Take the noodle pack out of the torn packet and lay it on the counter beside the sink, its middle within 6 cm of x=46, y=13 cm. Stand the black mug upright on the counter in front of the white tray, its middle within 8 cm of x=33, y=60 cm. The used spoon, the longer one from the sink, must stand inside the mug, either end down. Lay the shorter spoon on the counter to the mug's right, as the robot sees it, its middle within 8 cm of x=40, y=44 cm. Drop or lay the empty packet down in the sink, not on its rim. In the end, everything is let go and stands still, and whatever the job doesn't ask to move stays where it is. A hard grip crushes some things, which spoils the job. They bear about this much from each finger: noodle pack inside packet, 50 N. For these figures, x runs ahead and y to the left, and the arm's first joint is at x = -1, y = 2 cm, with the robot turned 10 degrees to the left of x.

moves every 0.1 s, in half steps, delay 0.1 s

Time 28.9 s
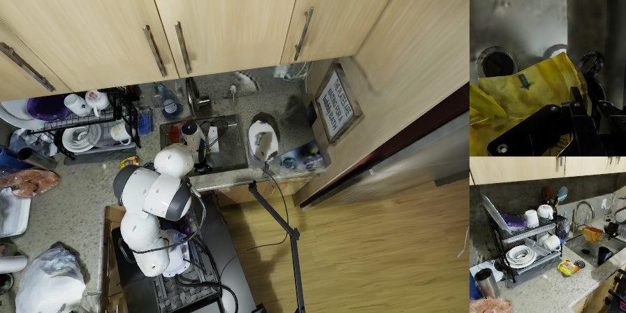C569 R458806375506600508508507401009e443663286

R575552546507532489491
R574566545505532490491
R574578545505530490491
R559600537504524494491
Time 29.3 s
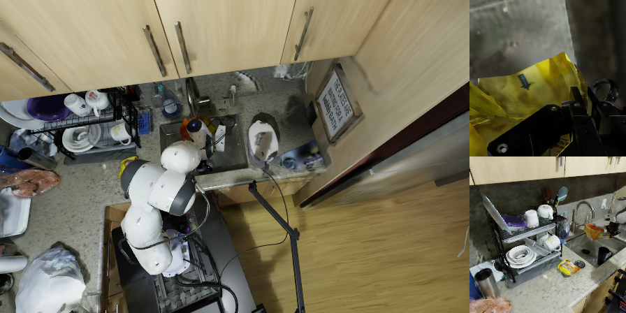C569 R472809381516598509491511401009e446667292

R544618530503518497491
R532632521501512497491
R520612514500508500491
R512614511
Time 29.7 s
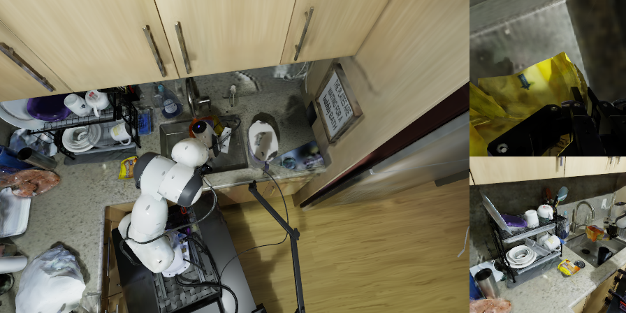C569 R478820385519598509484513402009e450674300

R509618508
R510628503
R506610498
R503612497
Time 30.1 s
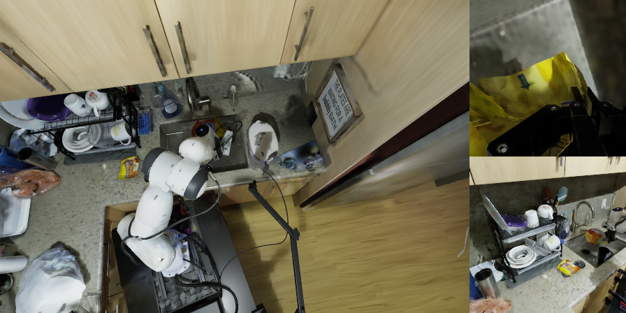C569 R479831386519598509482513402009e453682307

R503606497
R503604497
R503592495
R502586493
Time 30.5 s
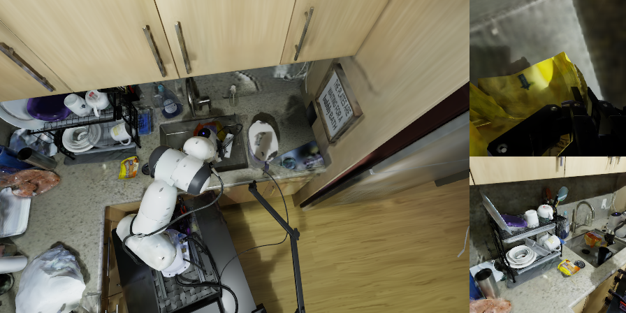C569 R480839387519598510482513402009e454688311

R501580491
R501574489
R500570487
R499568485
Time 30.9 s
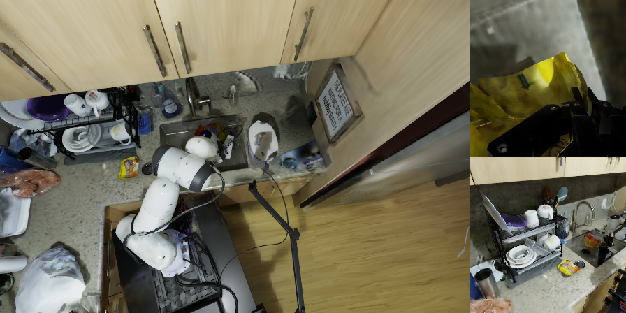C569 R480844387519598510482513403009e455692314

R499562485
R499560484
R499562484
R499562484
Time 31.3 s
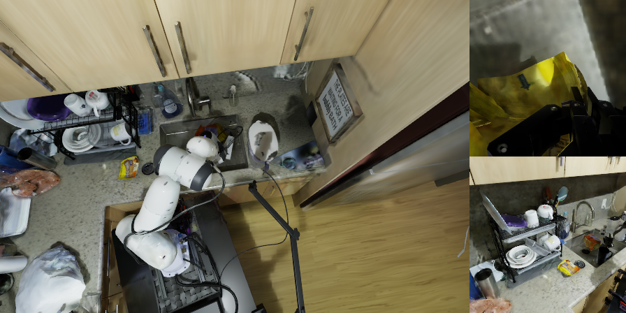C569 R480847388519598510482513403009e455694316

R497558484
R496552482
R496548482
R497546480
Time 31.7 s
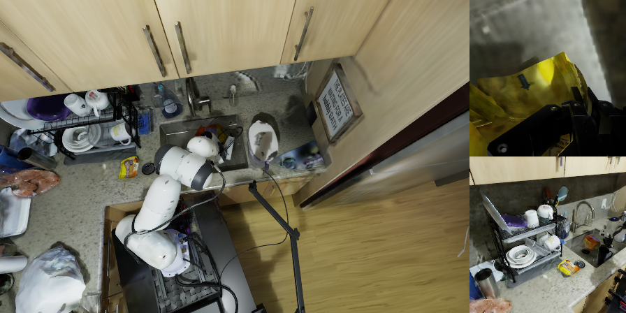C569 R481849388519598510482513403009e455697317

R497540484
R497528491
R499514498
hold
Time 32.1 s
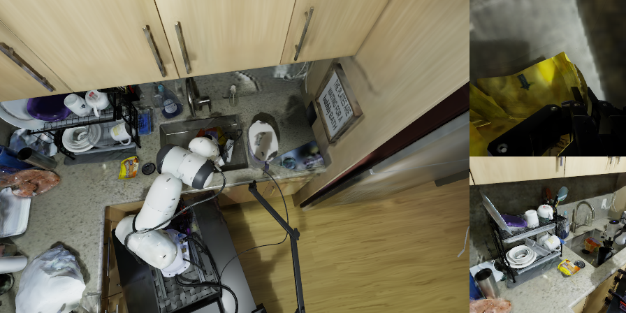C569 R480855385519598509482512402009e455700318

R501494502
R500492500
R499494498
R499494496
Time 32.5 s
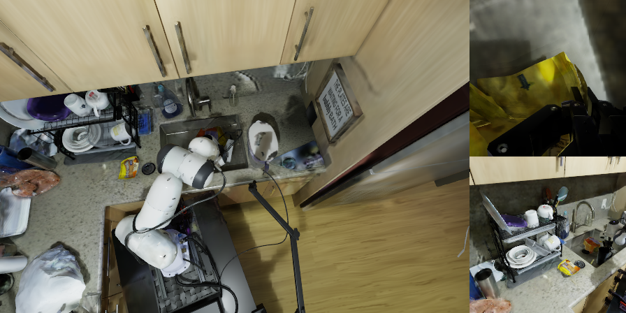C569 R480855386519598509483513402009e455700319

R499494496
R499494496
R499494496
R499494496
R499496496
R498496494
R498498494
R498498494
R499498496
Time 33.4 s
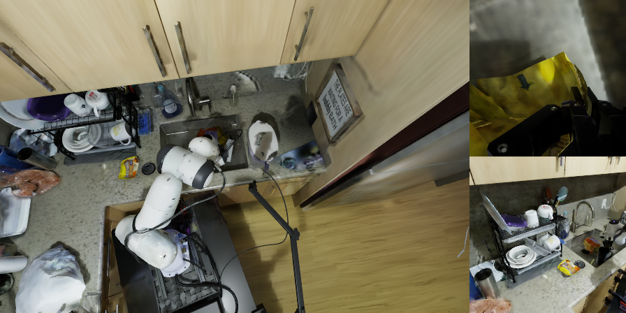C569 R480855386519598509483513402009e455700319

R501500496
hold
hold
hold
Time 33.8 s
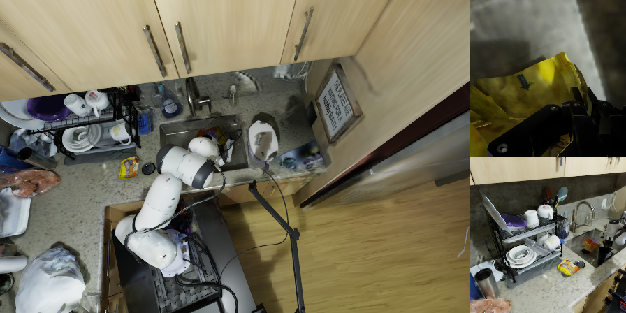C569 R480854386519598509483512402009e455699318

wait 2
R500500500500500500540
R501500502500500500540
R501500502500500500540
R501500502500500500536
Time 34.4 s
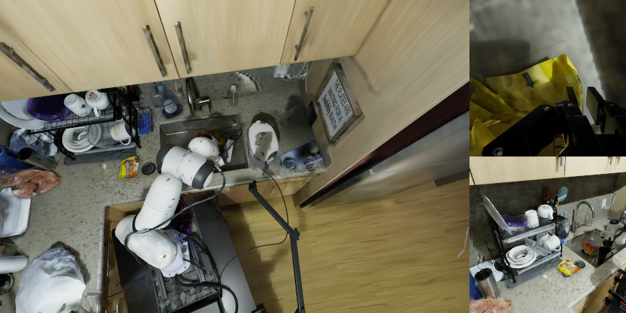C569 R480854386519598509482512402023e455699318

R500500500500500500527
R500500500500500500518
R500500500500500500509
hold
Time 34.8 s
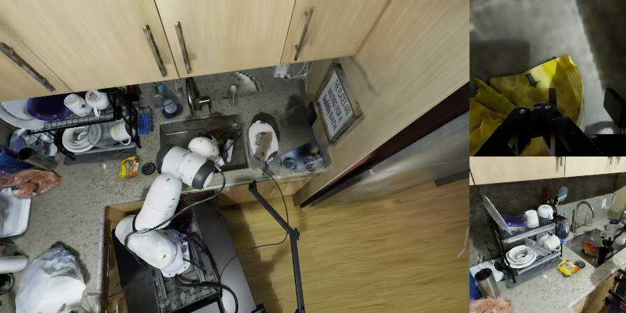C569 R480854386519598509482512402055e455699318

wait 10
R500478500
R500454500
R500416500
R497384497
